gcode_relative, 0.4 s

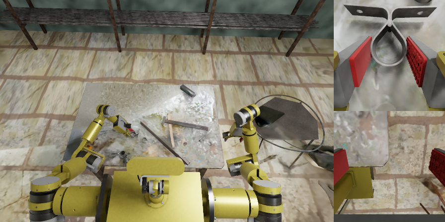R 416 -442 227, 4 -1 -100, -3 -100 0, 83. L 554 210 29, 1 -43 -90, -100 -5 1, 38. Camera -143 -24 1363, 56 -1 -83, 1 -100 2

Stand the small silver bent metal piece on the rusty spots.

T2 G91 G1 X-2.8 Y0.4 Z16.8 A0.0 B0.0 C0.0 S0.0
